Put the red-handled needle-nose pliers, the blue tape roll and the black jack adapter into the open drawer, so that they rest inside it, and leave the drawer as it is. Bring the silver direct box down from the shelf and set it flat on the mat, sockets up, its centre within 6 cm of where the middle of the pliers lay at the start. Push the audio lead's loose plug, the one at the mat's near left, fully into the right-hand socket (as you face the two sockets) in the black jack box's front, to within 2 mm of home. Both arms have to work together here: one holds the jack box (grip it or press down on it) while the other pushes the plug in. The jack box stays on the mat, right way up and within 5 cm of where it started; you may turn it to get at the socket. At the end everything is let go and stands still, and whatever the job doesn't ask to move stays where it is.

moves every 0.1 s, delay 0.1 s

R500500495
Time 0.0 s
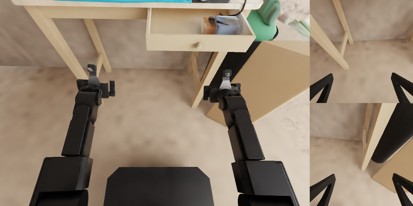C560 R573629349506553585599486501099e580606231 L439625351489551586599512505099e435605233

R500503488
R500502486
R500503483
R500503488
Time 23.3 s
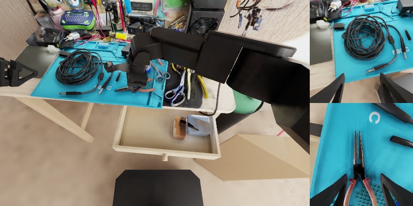C560 R477613333474596495480499598057e559551308 L401583324519574565596501471059e383574220

R496504494
R497503495
R499501498
hold
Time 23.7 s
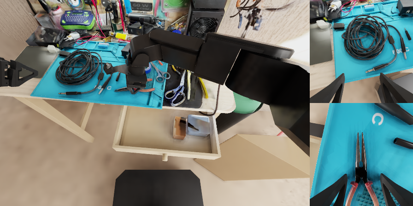C560 R477614332474596495480500598057e559551307 L401583324519574565596501471059e383574220

hold
R499500499500500500460
R499500498500500500460
R500500499500500500460
R500500499500500500466
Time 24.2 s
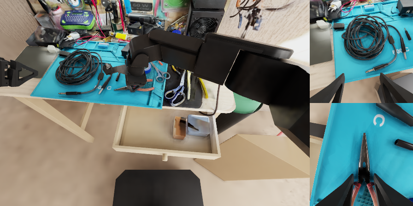C560 R476614331474596494479500598034e559552307 L401583324519574565596501471059e383574220

R501500499500500500466
R501500499500500500466
R501490500
R501479500
R499468500
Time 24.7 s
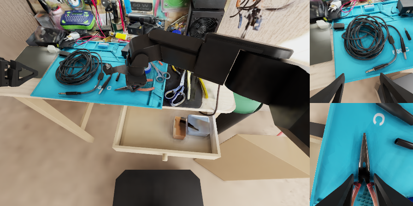C560 R477614330476597494480501598034e559551308 L401583324519574565596501471059e383574220

R498462501
R499467507
R500478508502500502490
R501489504
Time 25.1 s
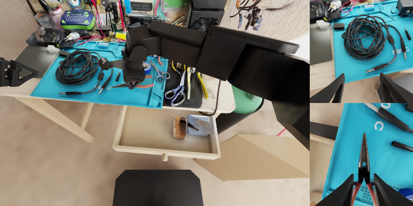C560 R476607330476597494479501598034e560549308 L401583324519574565596501471059e383574220

R501490503
R501490503
R501490503
R500491504
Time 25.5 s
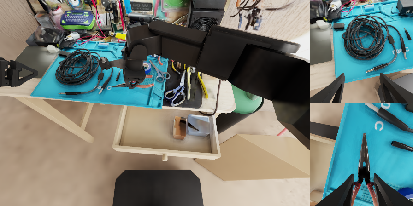C560 R476606330475597493479502598034e560548308 L401583324519574565596501471059e383574220

R500492503
R500495501
R500498500
hold
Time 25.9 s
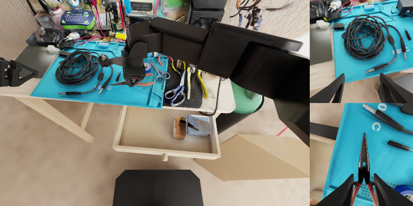C560 R476605330475597494479501598034e561548308 L401583324519574565596501471059e383574220

hold
R504499487500499500490
R508499474500497500490
R513500452500493501490
R515504437499492501490e529508493
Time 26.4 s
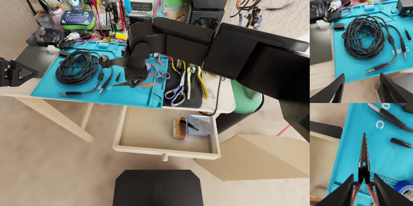C560 R480603325475597496478498598034e566548308 L401583324519574565596501471059e383574220

R515505427498490501490e528506493
R518504428499488499490
R515504431499489500490
R516510431499491501490
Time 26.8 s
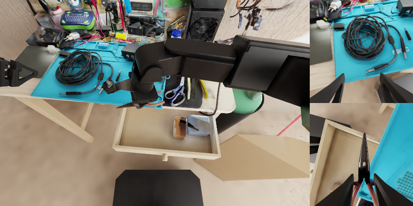C560 R486603304475597493470499595034e575551305 L401583324519574565596501471059e383574220

R512530447499493500490e508513492
R509545463498494500490e502514493
R507556483499497497490
R504558493498501498490
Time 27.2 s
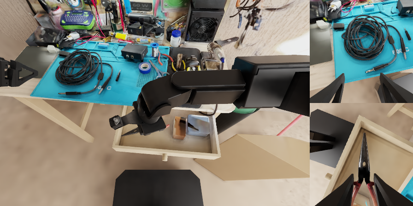C560 R489615286473596491461497592034e579558302 L401583324519574565596501471059e383574220

R505558497498501497490
R504552497498501497490
R502536499499501497490
R500525495
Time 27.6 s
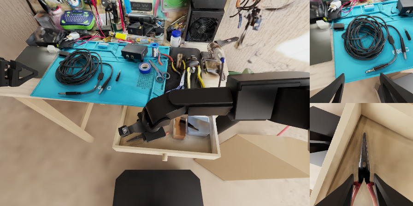C560 R491633287475596491463499593034e578564298 L401583324519574565596501471059e383574220

R498513495
R499509494
R499506494
R498506494
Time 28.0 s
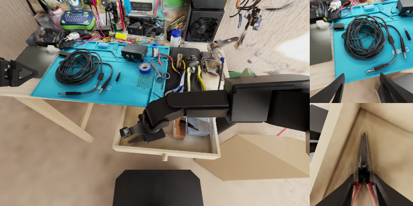C560 R491635287475596491463499593034e577566298 L401583324519574565596501471059e383574220

R498504495
R499501498
hold
hold
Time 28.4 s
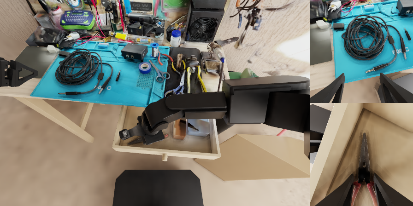C560 R490636286476596490462500593034e576566298 L401583324519574565596501471059e383574220

hold
R500501499500500500514
R501501499500500500511
R501501499500500500510
R501501498
R501501497
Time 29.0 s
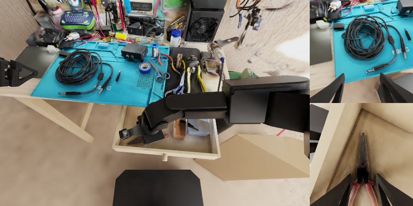C560 R490636287475596491463499593043e576566298 L401583324519574565596501471059e383574220

R501501498
R501501498
R501484498
R501468498
R498442500
R498424506502499503500
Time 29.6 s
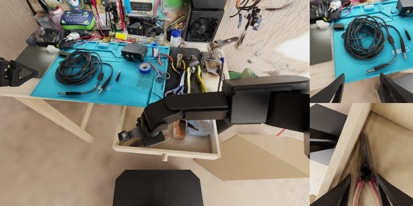C560 R491629282479597487462505592043e577563299 L401583324519574565596501471059e383574220

R497421524504504504500
R497429533503508503500
R498455552503514502524
R498476570504519502524e504467511
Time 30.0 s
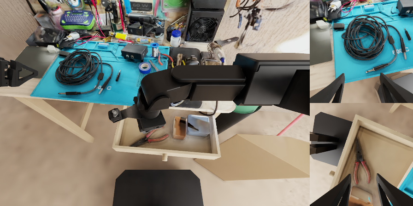C560 R489605293476597491470502595053e579553304 L401583324519574565596501471059e383574220

R501491579502524500514e500472509
R504491585503524498500
R501492580501523500500
R496489579501524501500
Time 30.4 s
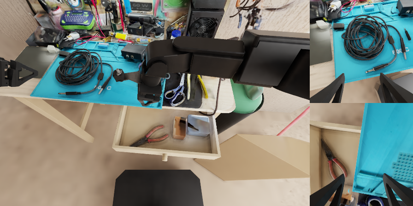C560 R490605321475597499501502600066e577545307 L401583324519574565596501471059e383574220

R496486580502524501500
R497486580502523501500
R499487571501521500500
R500488561501518500500
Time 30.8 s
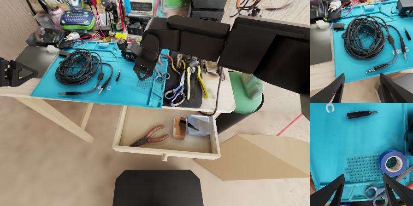C560 R488604348476597506529501596066e569542309 L401583324519574565596501471059e383574220

R500488536501511501500
R501488518501505501500
R500489507
R500488506
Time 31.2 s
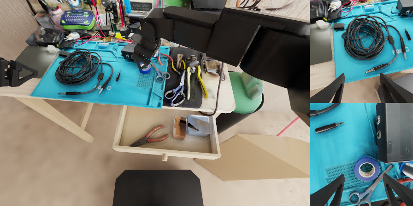C560 R488604356478597508538501593066e564540310 L401583324519574565596501471059e383574220

R500488506
R499488505
R500490505
R499494502
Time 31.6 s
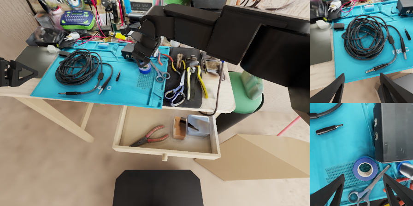C560 R488602357477597509538500592066e564540311 L401583324519574565596501471059e383574220

R500497501
R500498500
R500498500
R499498500
R500498500
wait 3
R501511501
R501523501
R503533500
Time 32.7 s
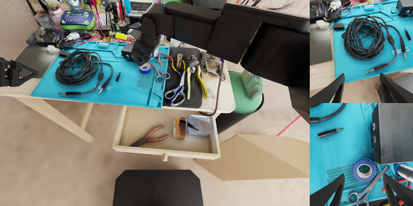C560 R487602359474596511538500592066e563540310 L401583324519574565596501471059e383574220

R502538497
R500534494
R501525495
R502514497
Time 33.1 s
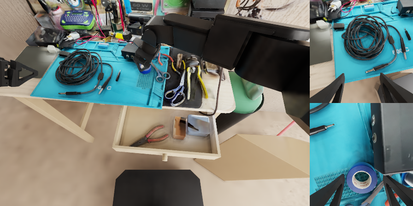C560 R487611359474596510539500592066e561543310 L401583324519574565596501471059e383574220

R502510497
R501509496
R500509496
R500509495
R500509495
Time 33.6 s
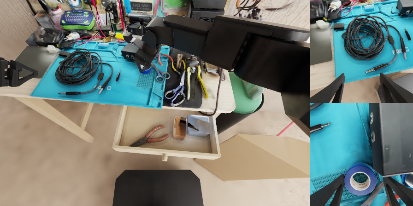C560 R488612359475596511539500592067e561543310 L401583324519574565596501471059e383574220

R500507496
R500503498
hold
hold
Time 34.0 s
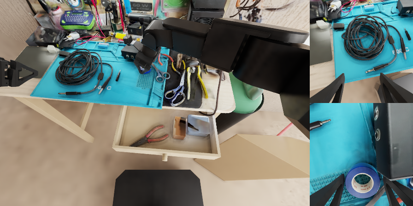C560 R488613358475596510539500592067e560544310 L401583324519574565596501471059e383574220

R500501499500500500460
R500501500500500500460
R500500499500500500460
R500500499500500500460
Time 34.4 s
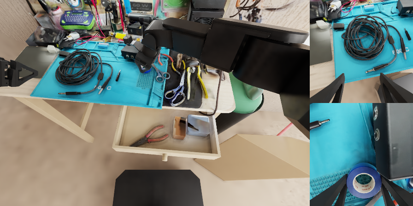C560 R488613359475596510539500592054e560544310 L401583324519574565596501471059e383574220

R500500498500500500460
R500490499
R500479499
R499468500
